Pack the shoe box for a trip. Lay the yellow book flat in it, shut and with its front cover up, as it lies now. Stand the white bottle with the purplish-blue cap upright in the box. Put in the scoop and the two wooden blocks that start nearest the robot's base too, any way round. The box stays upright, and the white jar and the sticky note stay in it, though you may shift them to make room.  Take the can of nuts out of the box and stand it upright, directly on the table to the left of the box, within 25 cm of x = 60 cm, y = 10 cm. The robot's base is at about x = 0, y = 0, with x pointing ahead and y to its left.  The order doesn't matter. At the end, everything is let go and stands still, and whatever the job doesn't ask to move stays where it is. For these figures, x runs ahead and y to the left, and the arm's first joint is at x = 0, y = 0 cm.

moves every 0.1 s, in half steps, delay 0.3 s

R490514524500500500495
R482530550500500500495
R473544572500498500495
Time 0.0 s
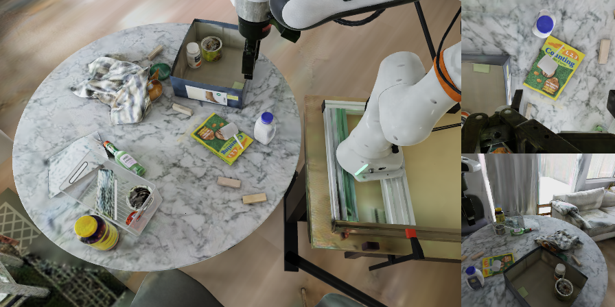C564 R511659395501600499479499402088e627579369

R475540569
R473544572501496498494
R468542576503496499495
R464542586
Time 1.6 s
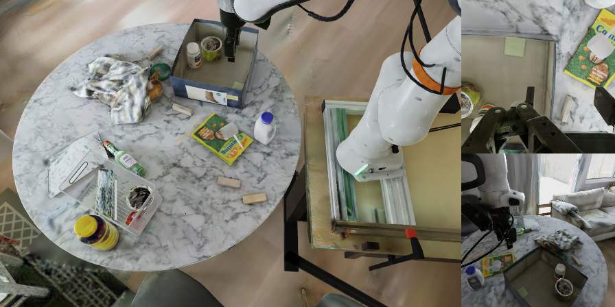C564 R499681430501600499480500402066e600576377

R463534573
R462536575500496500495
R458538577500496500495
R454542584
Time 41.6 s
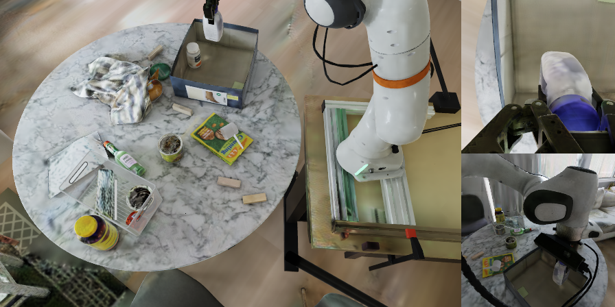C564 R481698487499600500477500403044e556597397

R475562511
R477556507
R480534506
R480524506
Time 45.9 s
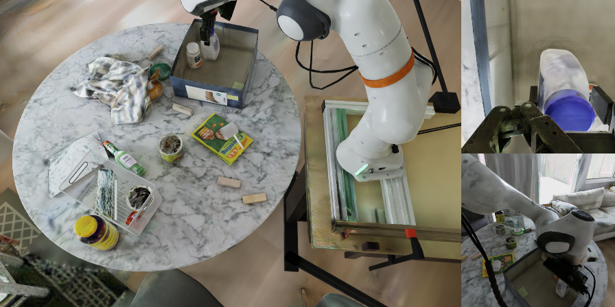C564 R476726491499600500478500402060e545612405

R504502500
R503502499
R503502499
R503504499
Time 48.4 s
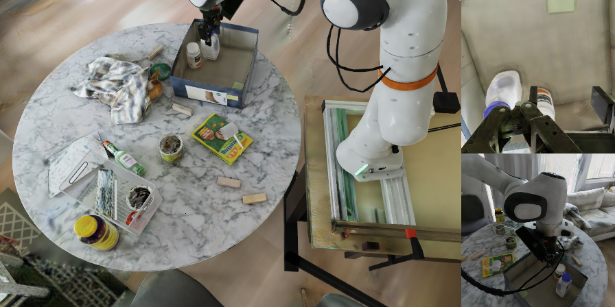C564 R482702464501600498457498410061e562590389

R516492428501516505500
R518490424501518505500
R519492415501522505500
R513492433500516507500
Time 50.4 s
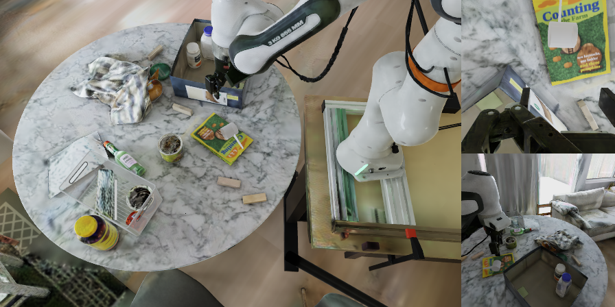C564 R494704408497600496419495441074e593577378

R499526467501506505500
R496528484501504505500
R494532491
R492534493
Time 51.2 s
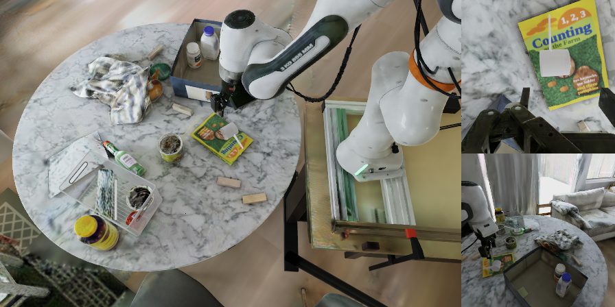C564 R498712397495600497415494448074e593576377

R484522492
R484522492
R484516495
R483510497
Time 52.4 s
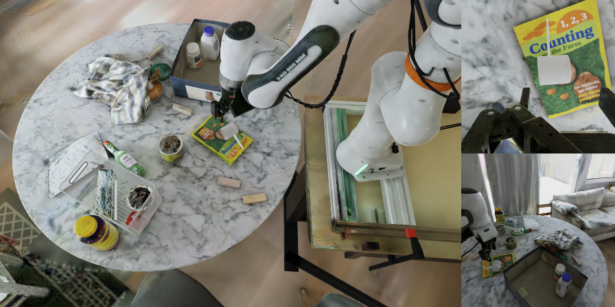C564 R498718395494600497414493449074e588577376

R495498504
hold
hold
R503500502
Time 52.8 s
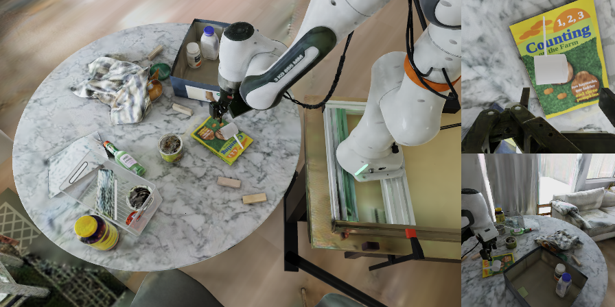C564 R496718395494600497414493449074e587577376

hold
hold
hold
hold
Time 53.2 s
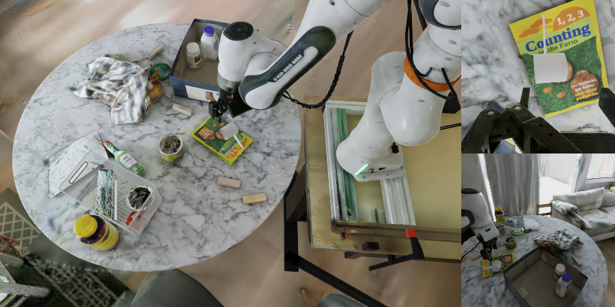C564 R496718395494600497415493448074e587578376

hold
R503526499498490499500
R503554499498480499500
R502576501500482500500
R499588502503488499500
R499568502504494500500
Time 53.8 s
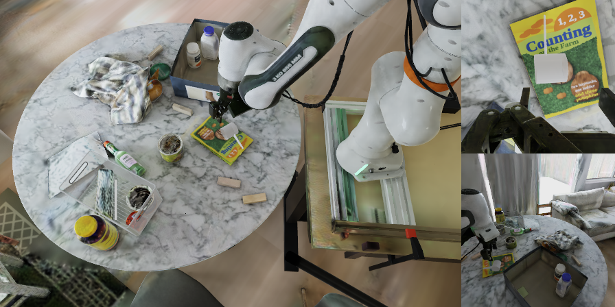C564 R496719395494600496416492446074e585578376

R497562501
R493552500
R490546501
R491534504
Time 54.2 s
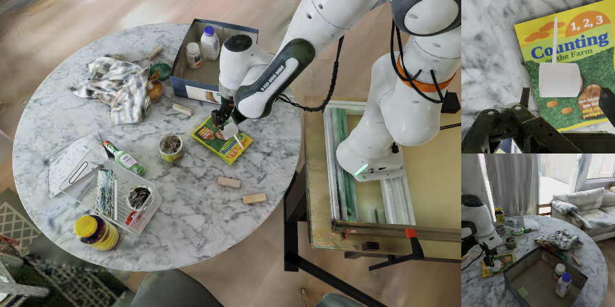C564 R497730395495600495419493441074e576581375

R490530505
R491526506
R491524506
R491522506
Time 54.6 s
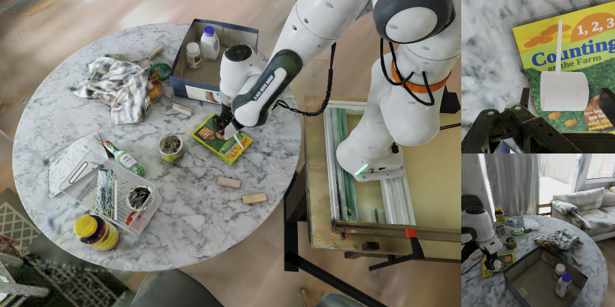C564 R498737394495600495420493441074e570583374

R491522506
R491520506
R491520506
R491516506
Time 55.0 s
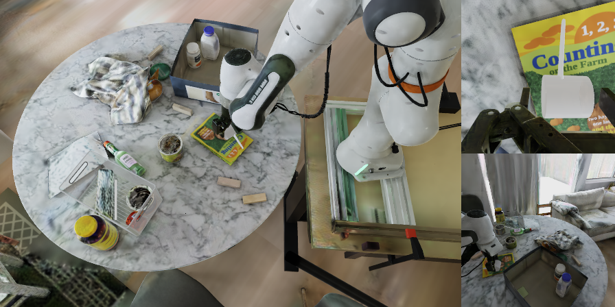C564 R498740394495600495420493441074e566585374

R491510506
R491504506
R491500506
R492498505
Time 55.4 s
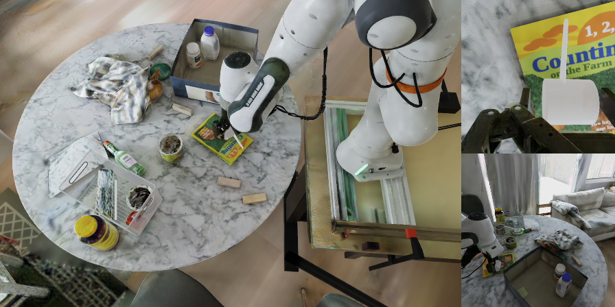C564 R497743394495600495420493441074e564586374

R495500504
hold
hold
hold
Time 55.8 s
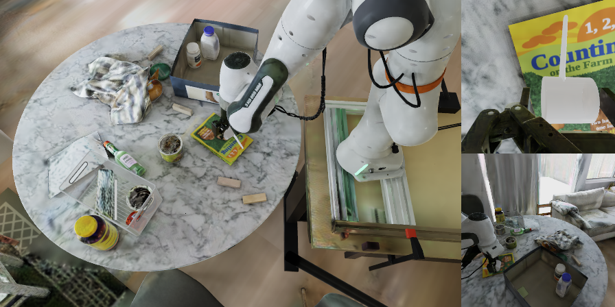C564 R497743395495600496420493441074e563587374

R500500500500500500460
R500500500498500499460
R500498500498500499460
R500498500500500500460
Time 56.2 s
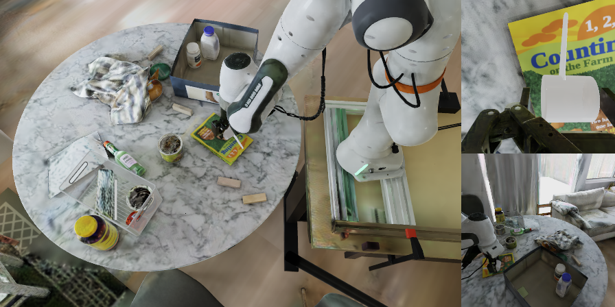C564 R496743395494600496420493441073e563587374

R501500498500498500460
R501500498498498499460
R501500498498500499460
R503500499498500499460
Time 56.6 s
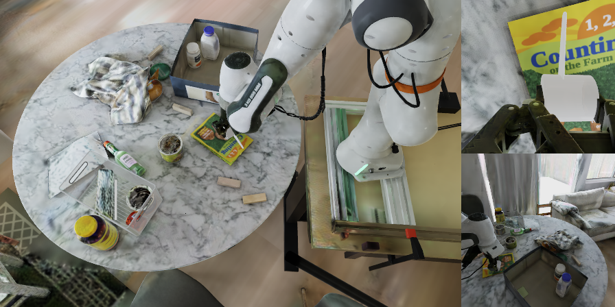C564 R496743395494600496420493441048e563587374

hold
hold
hold
hold
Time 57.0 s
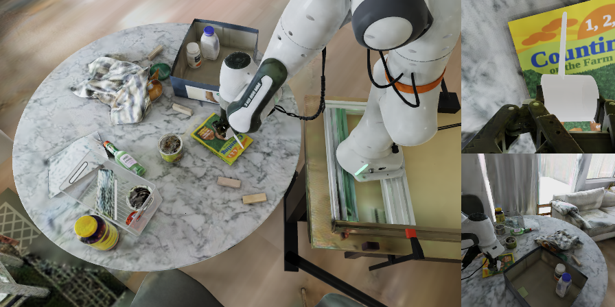C564 R496743395494600496420493441048e563587374

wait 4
R501454498
R501406498
R501362503
R501332503
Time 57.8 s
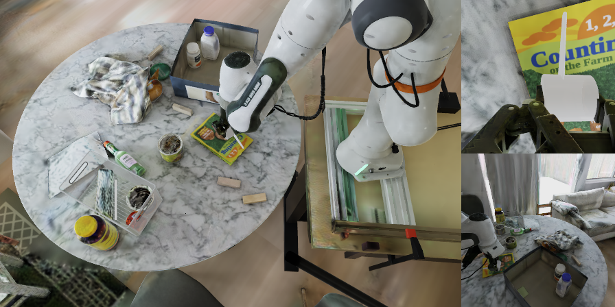C564 R496743395494600495420493440048e564586374

R506330525
R511342547501502503490
R514384569503500502490
R512424584504498500490
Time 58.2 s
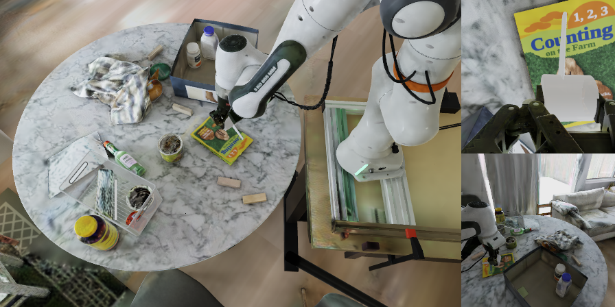C564 R495728397496600495421494439048e575581375

R510456591505496499490
R506480567504496498490
R502490569505494496490
R500496577505494496490
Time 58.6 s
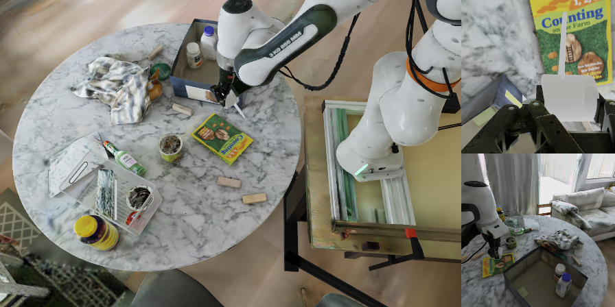C564 R496710407494600495421492439048e591577378

R498500592505492496490
R495504577505494496490
R494504579505494496490
R491504581504496498490
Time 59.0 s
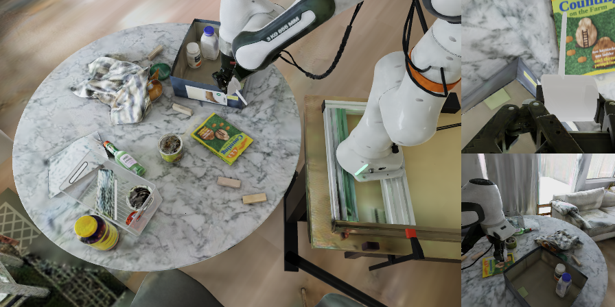C564 R498708418495600495423493437048e591577379

R492504591504494498490
R490504574
R493504577502496497490
R491504581502496497490
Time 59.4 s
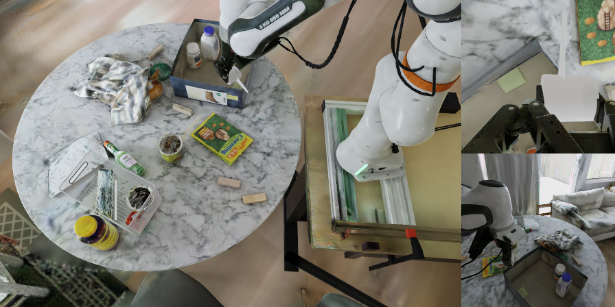C564 R498708430496600497425495434048e587578381

R491502593504494498490
R491502576504496498490
R492504579505496496490
R491504584503496495490
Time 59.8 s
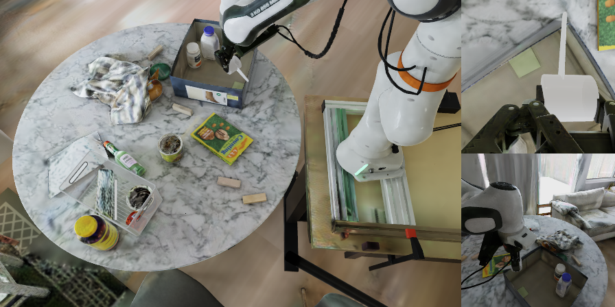C564 R498708441496600497426495433048e582580383

R491502595503494495490
R490502578502496497490
R490506583504496498490
R490508585505494496490
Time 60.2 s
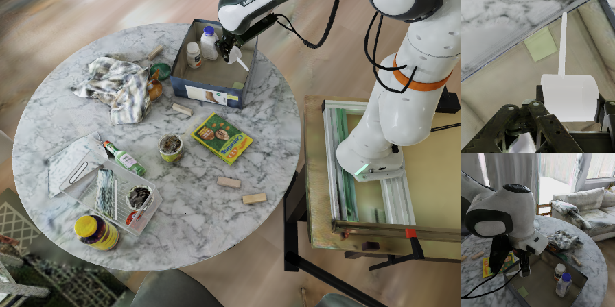C564 R498708452497600497428496431048e577582385

R492508598505494496490
R492506579505496496490
R491524576505496496490
R490542574504496498490
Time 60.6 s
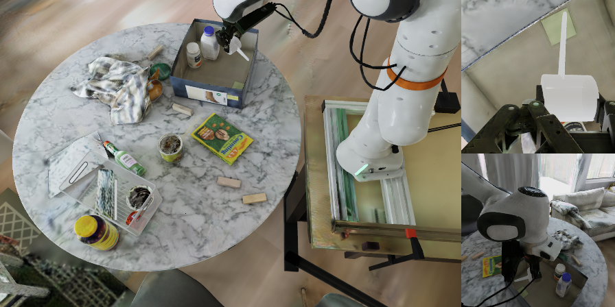C564 R499708464498600498430497429048e571585388

R489552573502496497490
R490572562
R488586547
R486582534
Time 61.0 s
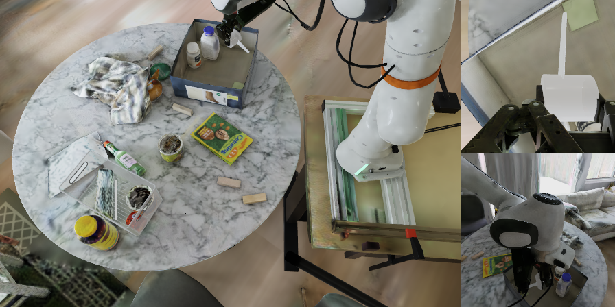C564 R499711474499600498431498427048e565589392

R483586527507500500490
R482582522509500501490
R483576520508500502490
R486552519506500501490
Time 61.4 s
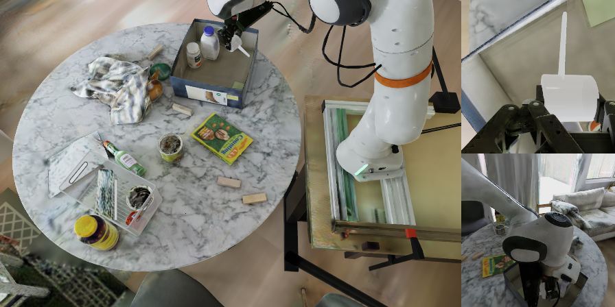C564 R500723479501600497432498427048e558595397

R488544521506500501490
R488534521508500502490
R486532519508500502490
R487530518508500502490
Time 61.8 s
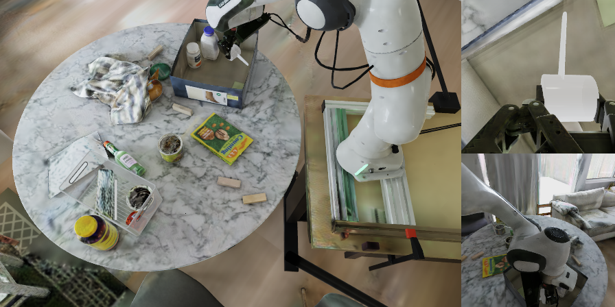C564 R499734479501600497432498426048e553601400

R487528518508500502490
R487524518508500502490
R487522518508502502490
R487520518508502502490
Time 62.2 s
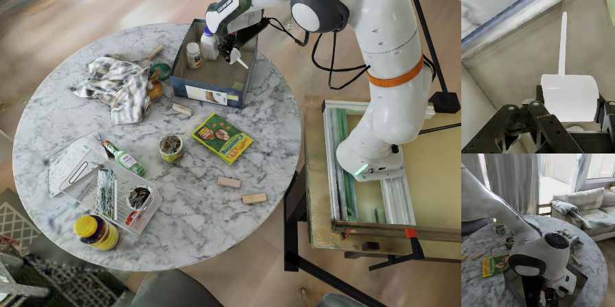C564 R499739479501600497432499426048e551603401

R487520518507500504490
R488514516505500503490
R490508517506500501490
R490504517508500502490
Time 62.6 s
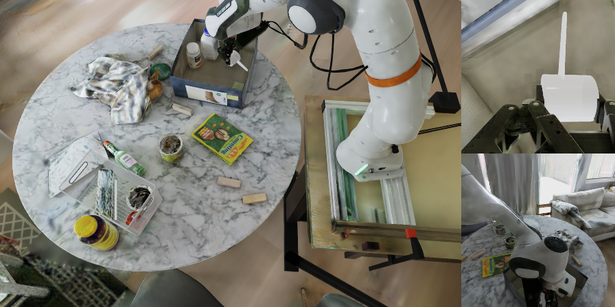C564 R499742479501600497432499427048e550605402

R488500516508500502490
R488500516508500502490
R489500514508500502490
R491500511
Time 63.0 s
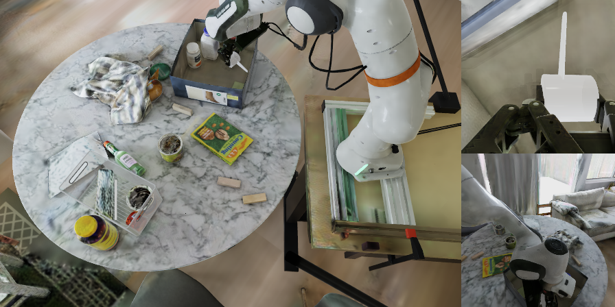C564 R499744479501600497432498426048e549606403

R495502509
R498502503
hold
hold
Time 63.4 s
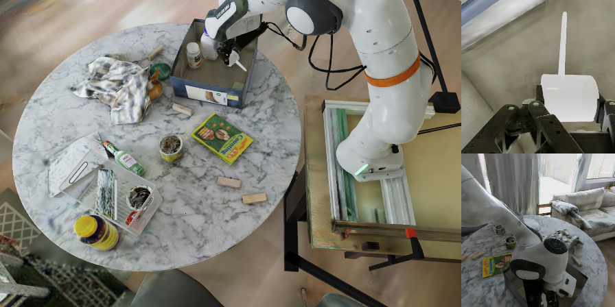C564 R498744481500600499433499426048e549606403

hold
R500498500498502499516
R500498500498502499516
R501498498498502499516
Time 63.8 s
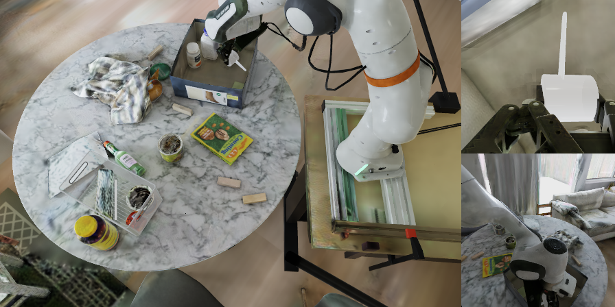C564 R498744481500600500433500426048e549606403

R501500498498502499510
hold
hold
hold
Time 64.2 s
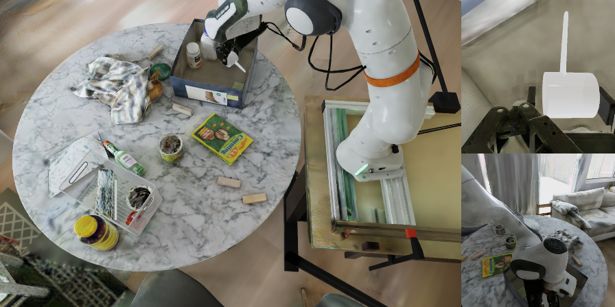C564 R497744482499600500432500426063e549606403

hold
hold
hold
hold
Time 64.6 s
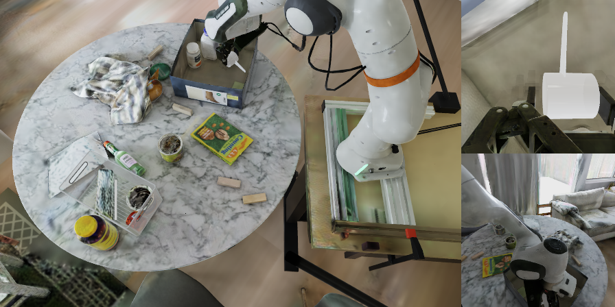C564 R497744481500600500432500427064e549607403

hold
hold
hold
hold
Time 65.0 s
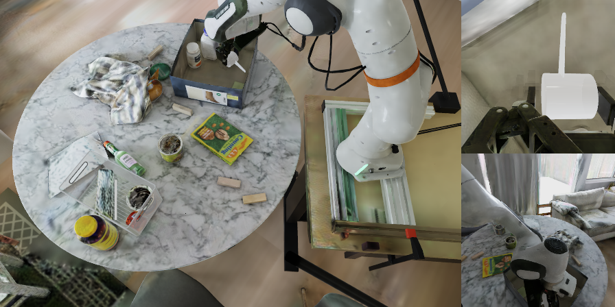C564 R497744481500600500432500427064e549606403

R502452501
R502404501
R501360494
R500330484
R498332450503500499500
R498344419505498496500
R497392393510498492495
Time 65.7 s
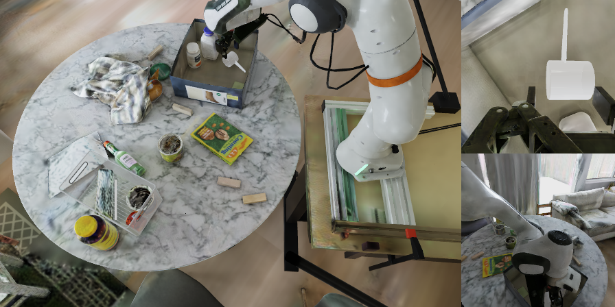C564 R497734484501600500432501427064e552602401

R499434378512496488495
R504464374514496488500
R510484403510498492500
R510492406510498492500
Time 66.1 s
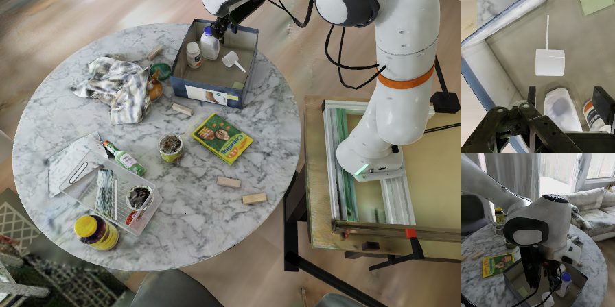C564 R495711477505600505433507427061e561592393

R509494407511498493500
R506496398512496491500
R504496409508496495500
R503496406509496494494
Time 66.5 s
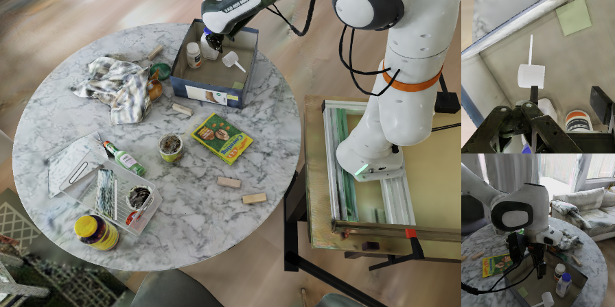C564 R494708463512599512434517427058e565587386

R507496404510496492494
R504494393511496490500
R505496407506496494500
R503496403507496492500
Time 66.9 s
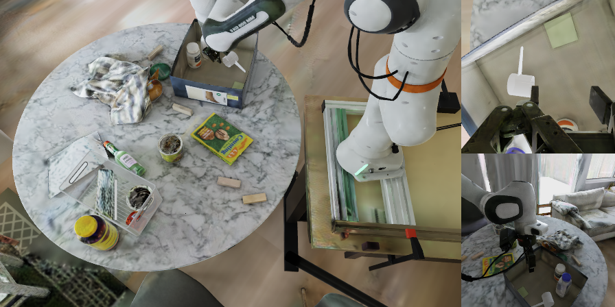C564 R492708452517597519436526428055e567585381

R505496403508496491500
R504496393511494490500
R504496409507494492500
R503498406507494492495
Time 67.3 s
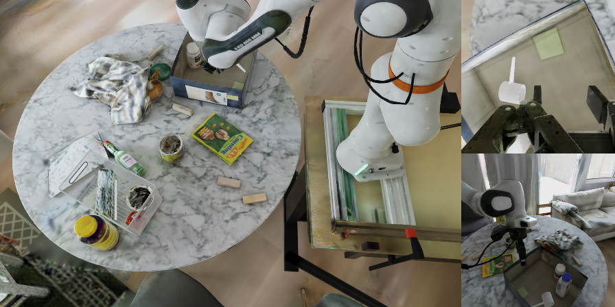C564 R491708440523594525438534429052e568584378

R505496407508496491495
R504496397512496488500
R504496413508496491500
R497494412508494491500
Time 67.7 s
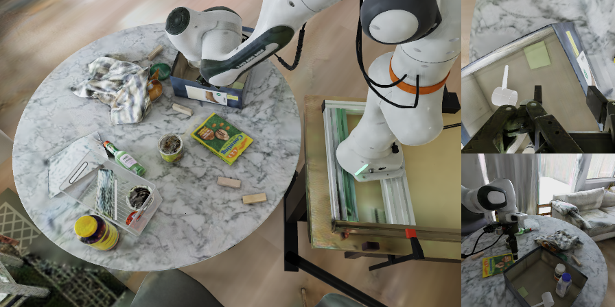C564 R490708428527591531441542431049e568584374

R495494413511494490500
R493496404513494487500
R492500420511494490500
R489504418512494488488
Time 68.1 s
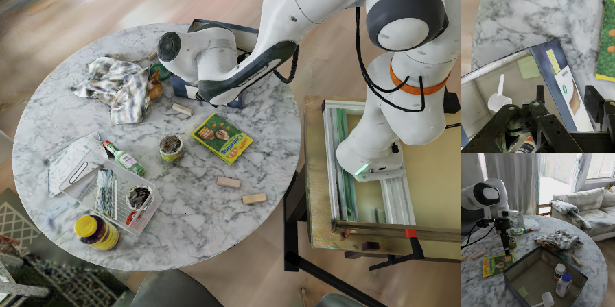C564 R490708416532588536444548433047e567584371

R490506417513496487488
R488504408514496485490
R488506423510496487500
R488512420511494486500
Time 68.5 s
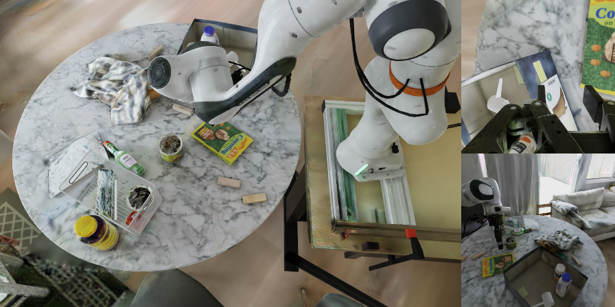C564 R489707404536583542448555435040e566585367

R488518416512496484500
R488520404515496483500
R489520418511496486500
R489536418510496487500
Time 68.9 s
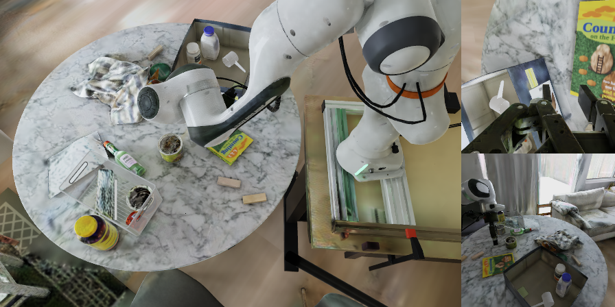C564 R488707393540578549452563439035e561588362

R489550421508498486500
R492558420508498486500
R492576428505500489500
R493584438501500491500
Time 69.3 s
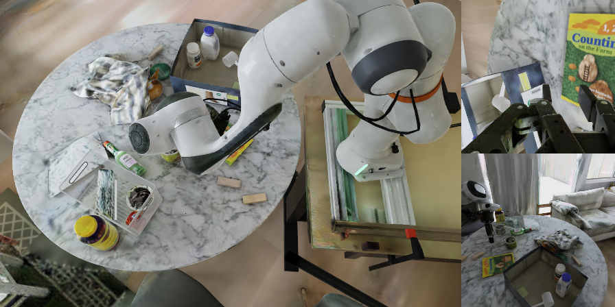C564 R486709382543571556458571443035e555594355

R498584450499502495500
R498560464
R497554470
R497548475493500500500
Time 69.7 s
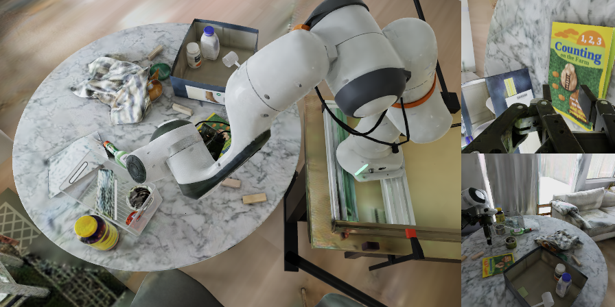C564 R485719374546566559461575446035e549601350

R497548475492500502500
R499546474490500501500
R499542474491500499500
R498540476491500499500
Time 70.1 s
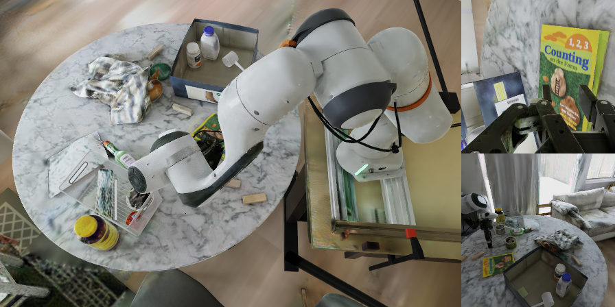C564 R485725373547564560462576448035e545606347

R498538476492500502500
R500538477492500502500
R500536477492500502500
R500530477490500501500
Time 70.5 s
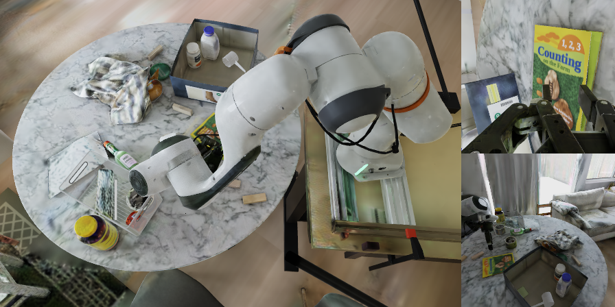C564 R485729373548564560462577448035e543608347

R500526477490500501500
R500520477490500501500
R500518477490500501500
R500516477490500501500
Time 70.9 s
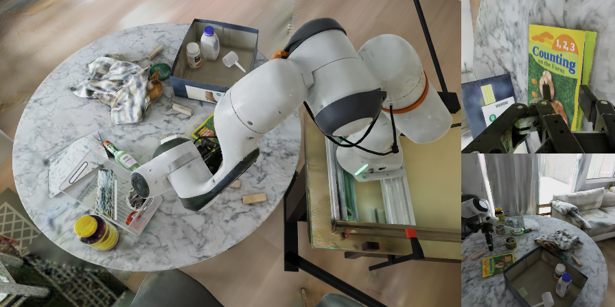C564 R485732373547564560462577448035e542610346

R502516478490500501500
R501514482493500500500
R503510490
R502506497
